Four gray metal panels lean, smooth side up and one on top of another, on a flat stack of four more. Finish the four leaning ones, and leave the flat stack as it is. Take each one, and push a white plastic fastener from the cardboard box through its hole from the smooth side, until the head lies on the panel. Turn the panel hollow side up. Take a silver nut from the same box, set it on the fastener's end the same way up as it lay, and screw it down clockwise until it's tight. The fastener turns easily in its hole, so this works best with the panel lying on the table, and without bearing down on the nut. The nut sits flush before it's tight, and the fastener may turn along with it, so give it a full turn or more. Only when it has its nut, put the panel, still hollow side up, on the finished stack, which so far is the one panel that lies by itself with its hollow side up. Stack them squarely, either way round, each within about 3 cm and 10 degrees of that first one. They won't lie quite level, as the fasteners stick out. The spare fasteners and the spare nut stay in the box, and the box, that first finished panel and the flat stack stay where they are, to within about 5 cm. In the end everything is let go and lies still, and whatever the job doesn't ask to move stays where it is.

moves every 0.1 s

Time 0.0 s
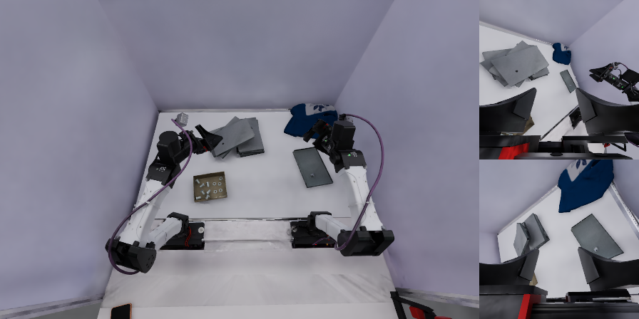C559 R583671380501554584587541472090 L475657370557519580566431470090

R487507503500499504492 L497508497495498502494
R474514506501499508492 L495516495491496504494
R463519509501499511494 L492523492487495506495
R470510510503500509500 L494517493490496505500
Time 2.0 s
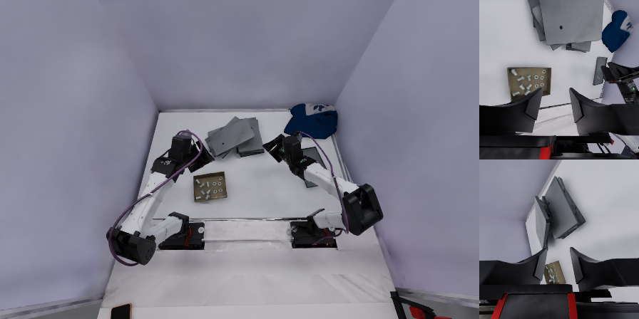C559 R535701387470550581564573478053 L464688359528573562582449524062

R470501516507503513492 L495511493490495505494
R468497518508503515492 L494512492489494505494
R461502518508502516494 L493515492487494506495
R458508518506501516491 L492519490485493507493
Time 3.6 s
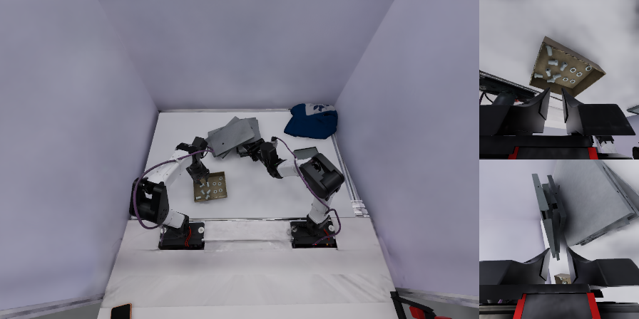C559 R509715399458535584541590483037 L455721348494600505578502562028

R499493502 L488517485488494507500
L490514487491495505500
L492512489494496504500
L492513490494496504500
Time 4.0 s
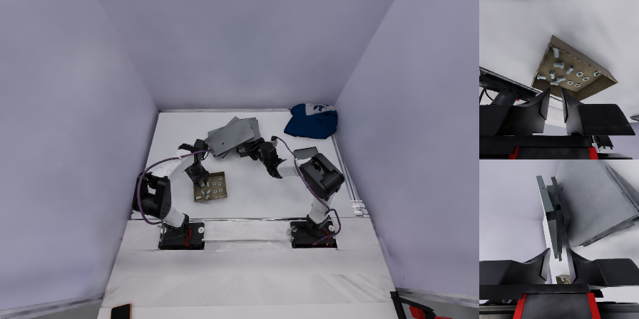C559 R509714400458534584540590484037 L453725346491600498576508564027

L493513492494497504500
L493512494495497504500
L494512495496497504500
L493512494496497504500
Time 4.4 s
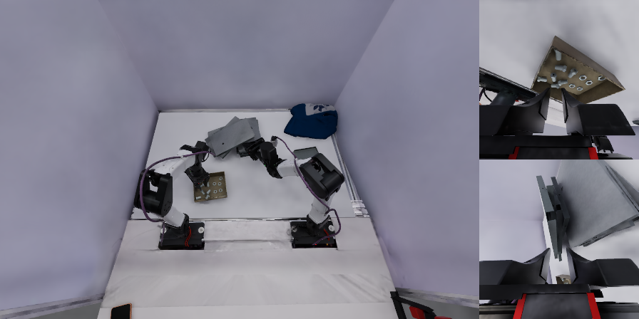C559 R509714400458534584540590484037 L453728345490599495575511565027

L494511494496497504500
L494508495496498503500
L494504495497498503500
L494502495497498503500
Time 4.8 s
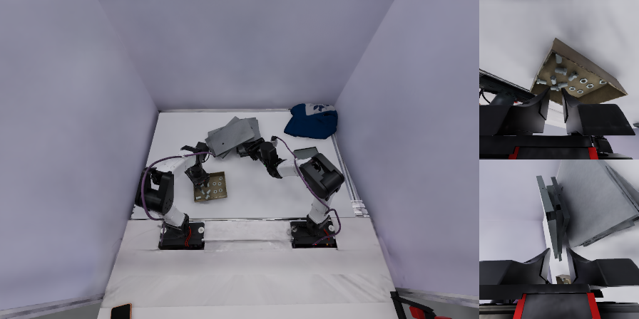C559 R509714400458534584540590484037 L453730345489599494575512565027

L494501494497498503500
L494501494497498503500
L495501494497498502500
L496501495497499502500
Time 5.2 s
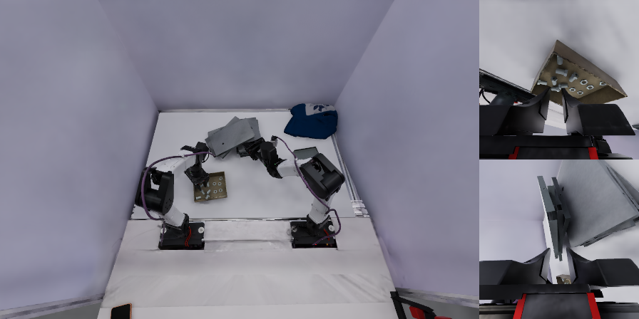C559 R509714400458534585540590484037 L452731346488599494574513566027

R500502499 L498501495
R500502500 L499500496
L499499497
L500499498
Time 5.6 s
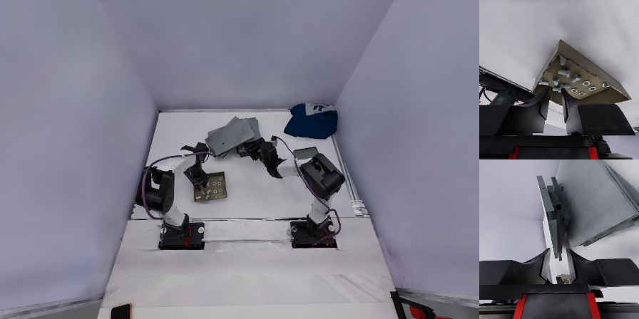C559 R509714400458534584540590484037 L451731345487599492573515566027

hold
hold
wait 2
R498499502 L502496503502502497500
R497497505 L502492506504504494500
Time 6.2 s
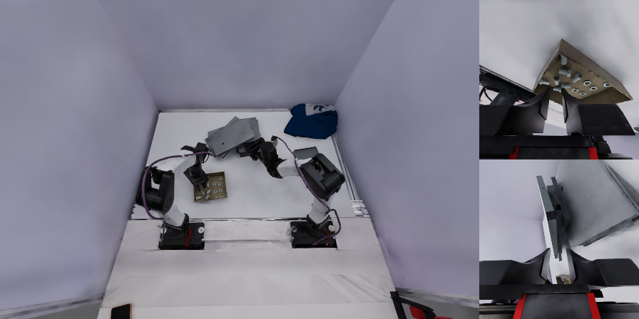C559 R509714400459534584541590484037 L451731344487599491573516566027

R497497504 L504492509506507490500
R498498503 L505493513509509487500
R499502501 L507494512507529488500
R500504501 L507496510505547490500
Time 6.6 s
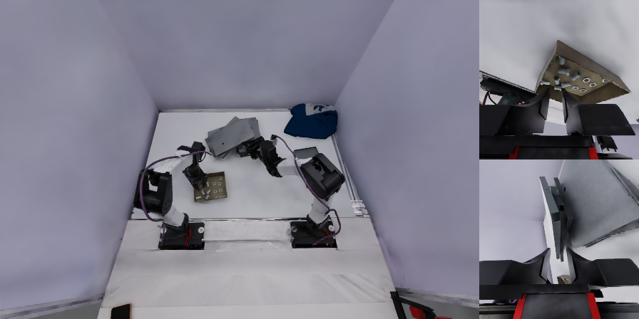C559 R508713400458534585540590484037 L450730345493600494581509558027

R500503501 L507497508503563492500
R499503501 L507497509502571494500
R499503501 L508497511502575494500
R499503501 L508497513502577494500
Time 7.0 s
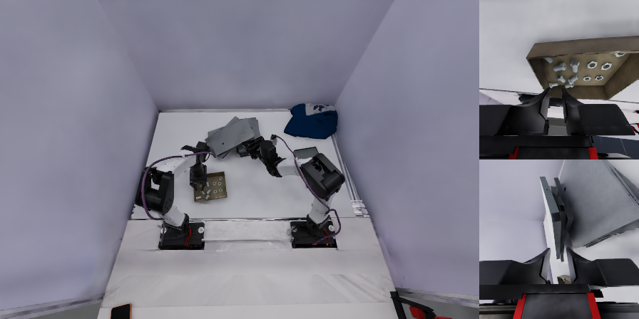C559 R508712401458533585540590484037 L450730344493600494600507501027

R500503500 L507496513502577494500
R500504500 L507497513502577494500
R500504500 L510499518507561491500
R500504500 L511501522511544487500
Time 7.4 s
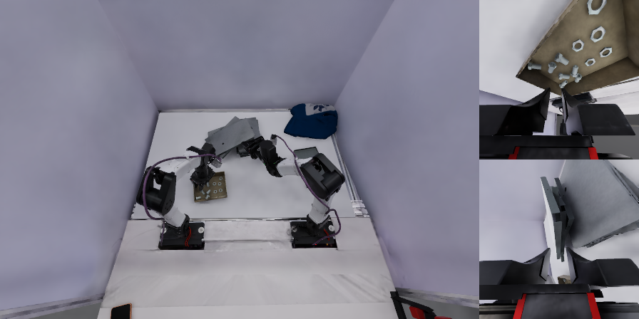C559 R508712401458533585540590484037 L450730345494600496581502442027

R500504500 L512502524514530483505
R500504500 L513502522514522483505
R500503500 L513500522514516483500
L514501521513513485500
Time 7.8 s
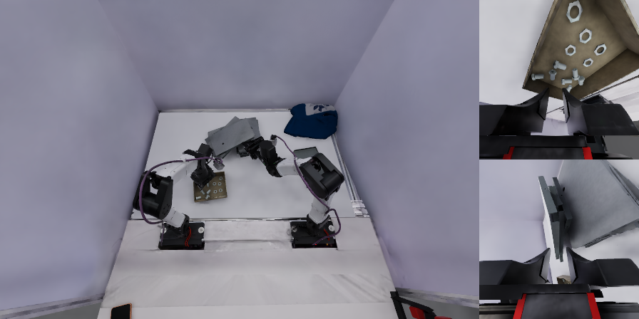C559 R508713401458534584540590484037 L450732348505600503569499427031

L514502520512512486500
L514503519512511486500
L513501518511509487500
L512498516510507489500
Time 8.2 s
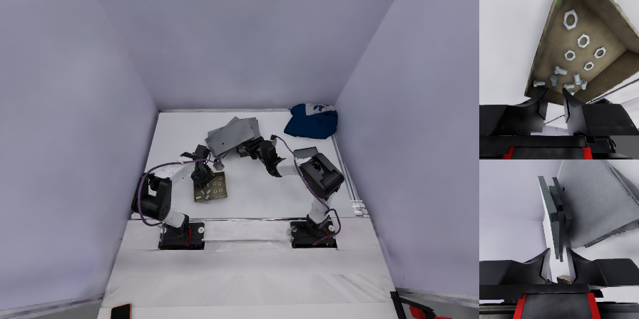C559 R508713401458534584541590484037 L451734349512599507564498423031

L512495515509506491500
L512494513508505492500
L510495511507504493500
L510495510506504494500
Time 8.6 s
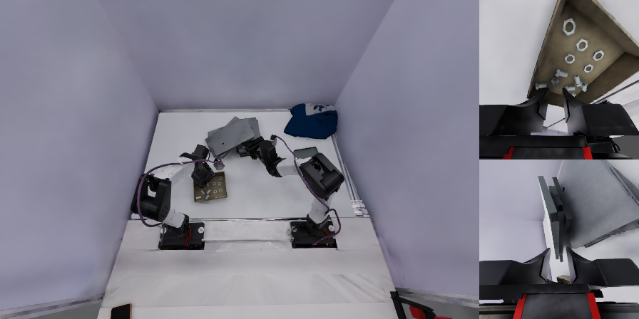C559 R508713401458534584541590484037 L452734351516598510562498422031

L508495509505503495500
L506497506504502496500
L503499504502501498500
L501499502
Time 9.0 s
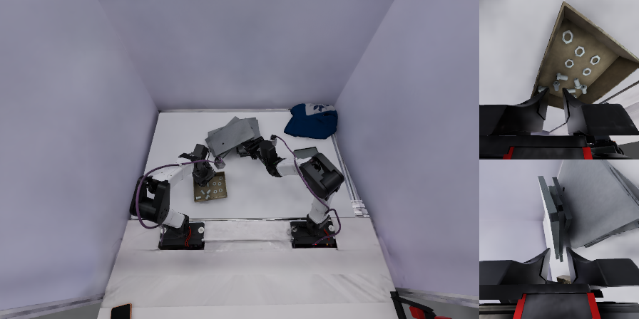C559 R508713401458534584541590484037 L454733353520597514560499420031

hold
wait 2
R499499501501500501500 L502497499498503503500
R499499501 L504493499497507506500
R498498502 L507493499495513510500
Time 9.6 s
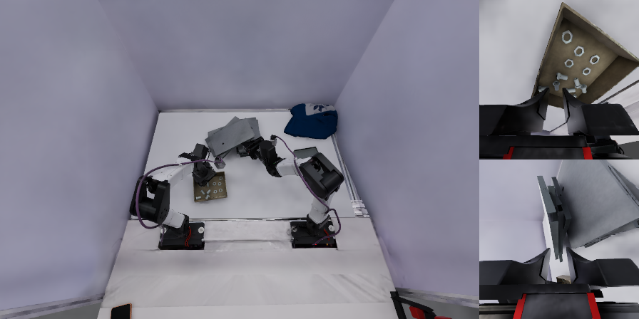C559 R508714401459535584541590483037 L454732353520597513558499419031

R498496503 L510496500493517513500
R497495506 L510501497492519516500
R495496508 L507504494491519517500
R494498510502501501500 L504506494492518517500
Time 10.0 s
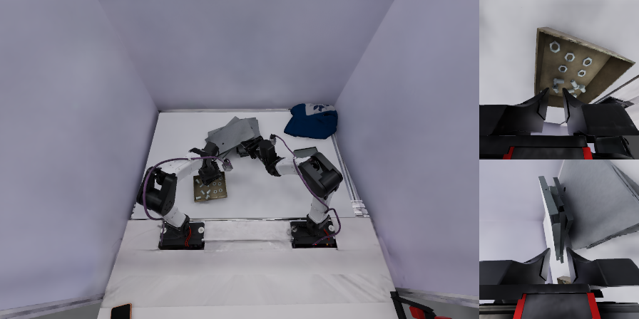C559 R507713402458534584540590484037 L459732354511599505543499410031

R494499510 L503507496493517517500
R494499512 L500505497495512513500
R494497513 L498502498496508510500
R495496512 L496498499498504507500
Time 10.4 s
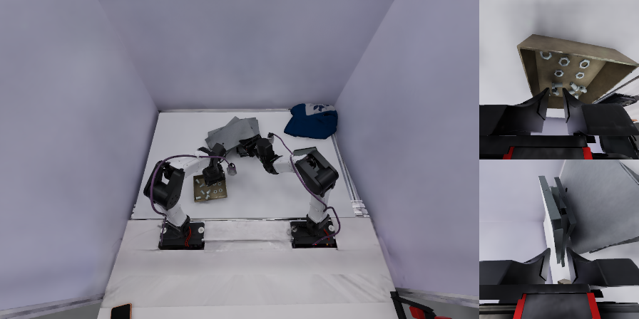C559 R505714405458533585540590484037 L461734353503600500533499406031

R496498509502500501500 L497497500499503505500
R497500508 L497498499499502505500
R497500509 L498498498498502505500
R496498511 L498499498498502504500
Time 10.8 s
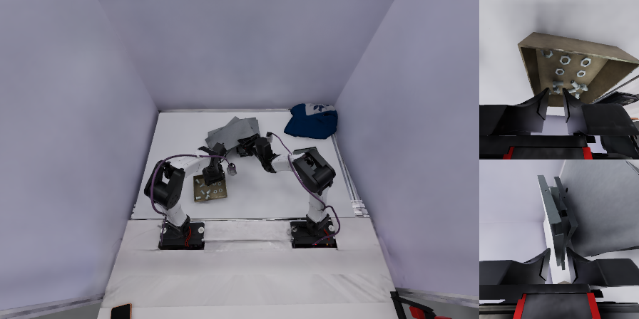C559 R503715407458533585540590484037 L460734354501600500532499405031

R497496511502501501500 L499499499499501503500
R499496508 L499500498
R501498505
R502498503
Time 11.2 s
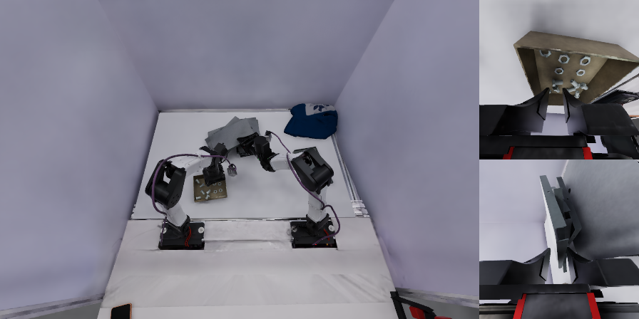C559 R502715409458532585539591485037 L460734353498600499530499405031

R502498503
R502498503
R502498503
R502498503
R502498503
R501497502
R500497501
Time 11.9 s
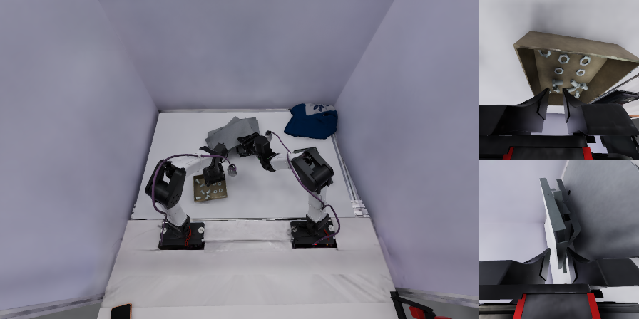C559 R503715409459532585539591485037 L460734353498600499530499405031

R500498500
hold
hold
hold
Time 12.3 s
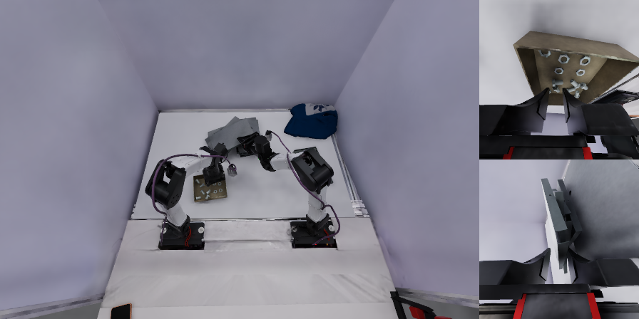C559 R503714409458531585539591485037 L460734353498600499530499405031

hold
L497495497500500502500
L495491495501500504500
L491490492502500508500
L488489490503500511500
L489490493504478508500
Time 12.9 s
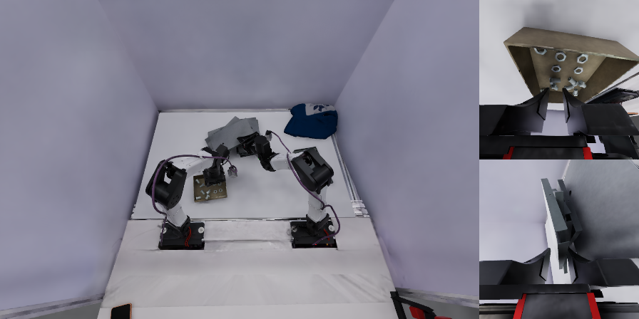C559 R503714409458531585539591485037 L459733351492600499531501405031

L490492495506455505500
L491494497508436502500
L494494500509426501500
L495495502509420500500
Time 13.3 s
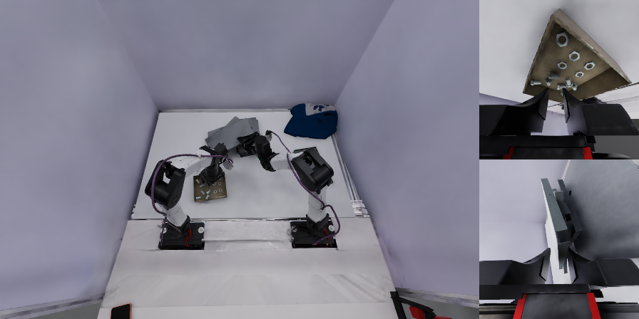C559 R503714409458531585539591485037 L458731350490600500574507434031

L497496502509419500500
L498497501509418500500
L498497501509418500500
L498497501509417500500
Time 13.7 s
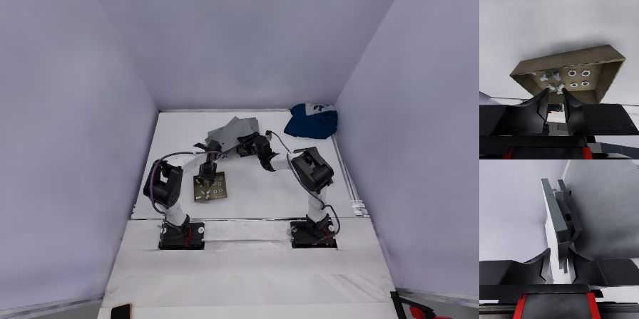C559 R503714409458531585539591485037 L459731350491600500599509504031

L497497500510417500500
L490498493509439505500
L485499489508461510500
L482500488506479513500
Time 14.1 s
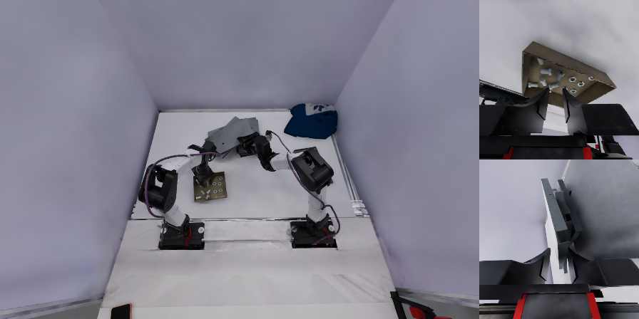C559 R503714409458531585539591485037 L458731350487599502582509557031

L482501490504489512500
L483501489503494512500
L483501490503497511500
L483502489503498511500
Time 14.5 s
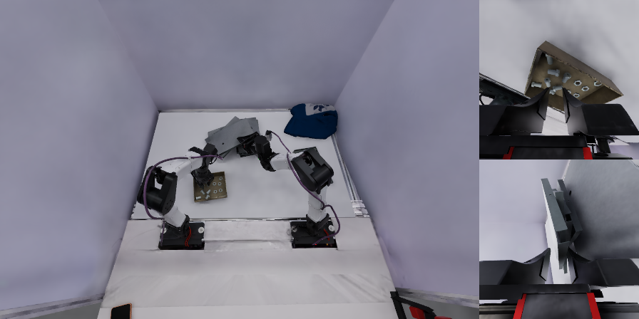C559 R503714409458531585539591485037 L455732348479598503577514562031

L483501489502499511500
L483501489502499511500
L484501490502499510500
L486500491502499508500
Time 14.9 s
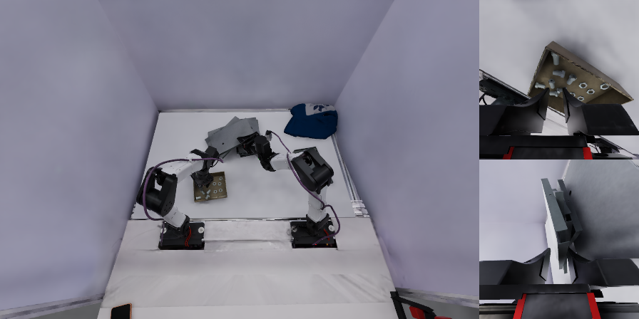C559 R503714409458531585539591485037 L453732346473596504576518563031

L488499493501500507500
L489498495501500505500
L490499495501500505500
L490499495501500504500
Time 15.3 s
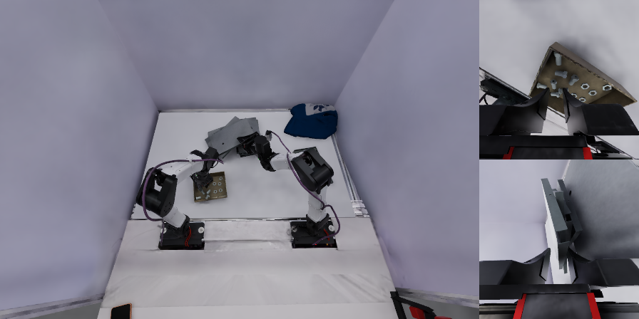C559 R503714409458531585539591485037 L452732345471595505575520563031

L491499496500500504500
L494499497
L497500499
hold
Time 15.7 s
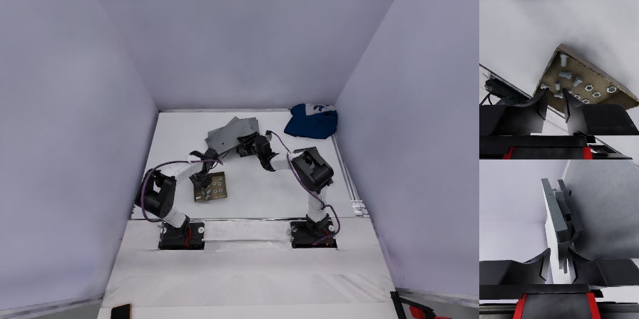C559 R503714409458531585539591485037 L451732344468595506574522563031

hold
hold
hold
L499503500500499499494
L498506500500499499493
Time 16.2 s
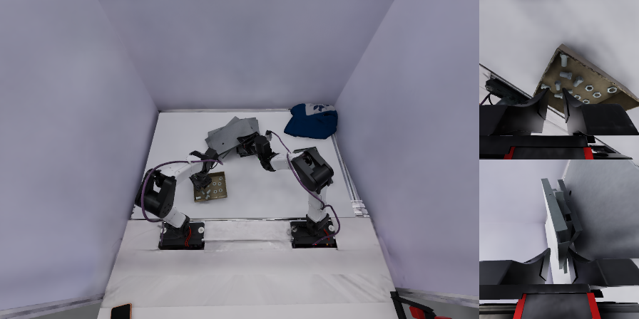C559 R503714409458531585539591485037 L450732344467594505574522563029

L498509500500499499495
L499510503
L501510505
L502511507
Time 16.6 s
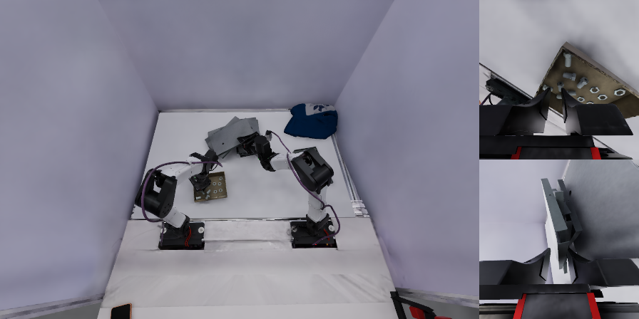C559 R503714409458531585539591485037 L450734342467594504574524563026

L502512506
L502512506
L502510505
L502507506
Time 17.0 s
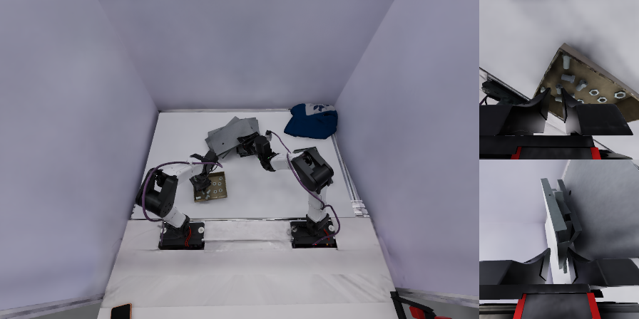C559 R503714409458532585539591485037 L450736343467594505574523563026

L501506505
L501505504
L501505504
L501505503
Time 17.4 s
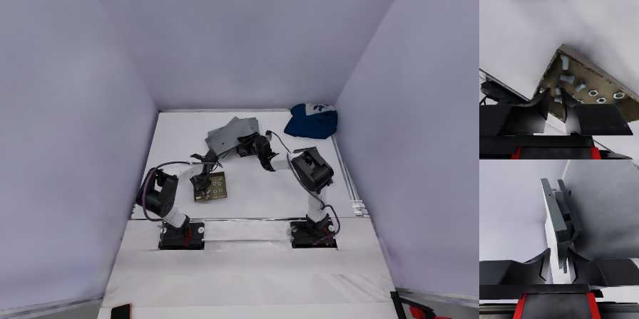C559 R503714409458532585539591485037 L450736343467594505574522563026

L501504503
L500503502
hold
hold
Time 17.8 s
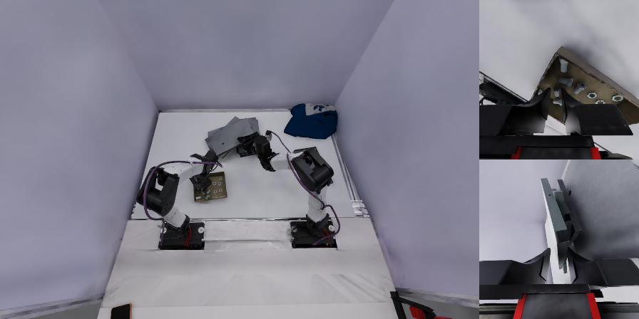C559 R503714409458532585539591485037 L450737344468594505574522564026

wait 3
L501500499
L501500500
L500500500499500500494
L500500500499500501494
L500500501500500500476
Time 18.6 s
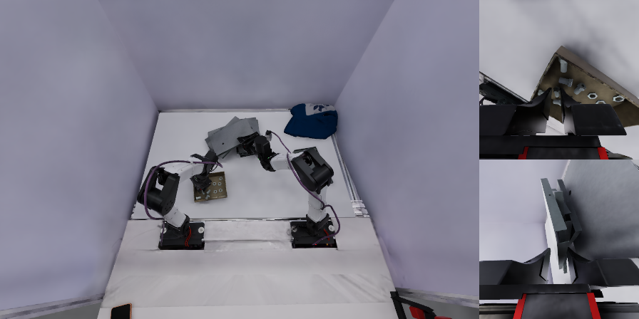C559 R503714409458532585539591485037 L450738344468595504574522563018

L501499502500500500480
L501492503501503500486
L501485502501507500486
L502479503501513500486
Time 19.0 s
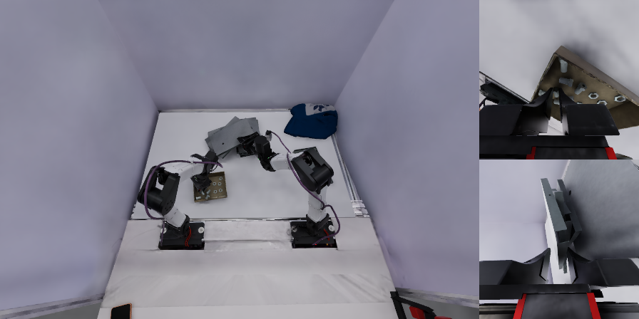C559 R503714409458532585539591485037 L450737344468595504576523561015

L502474503501519500490
L502471504502524499490
L503471502502527500490
L503472500501530500490
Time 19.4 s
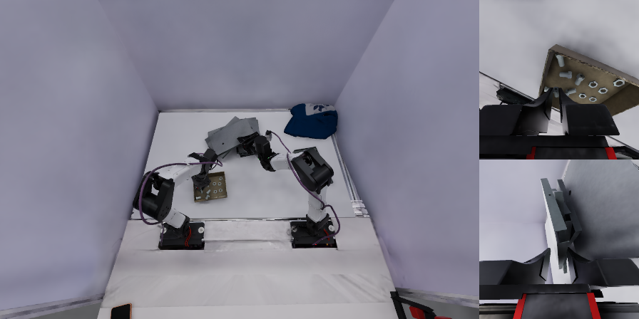C559 R503714409458532585539591485037 L450732344471595511586522545015

L503472501501531501490
L503472501501531501490
L503472502501532500490
L504473502502532500490
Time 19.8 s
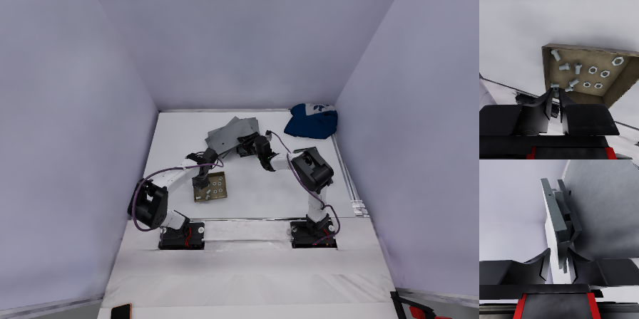C559 R503714409458532585539591485037 L450726344474595518596522520015

L504474502502532500490
L506477501501533499490
L506479501501533499490
L507482502501533499490
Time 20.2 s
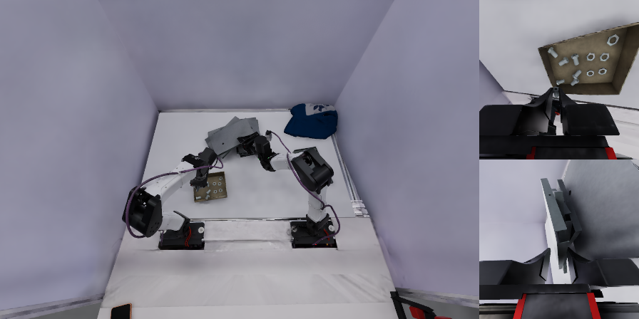C559 R503714409458532585539591485037 L450721343480595523597522492015

L507484502502533499490
L508488502502533498490
L508491501502532498490
L508494501502532498490
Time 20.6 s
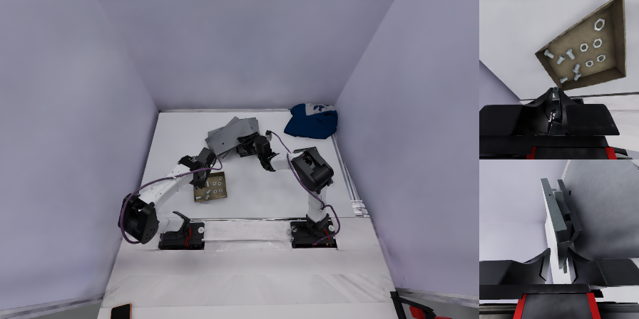C559 R503714409458532585539591485037 L450718343488595527591521465015

L508497501502533498490
L508499501502533498490
L509499502502533498490
L510499503503533497490
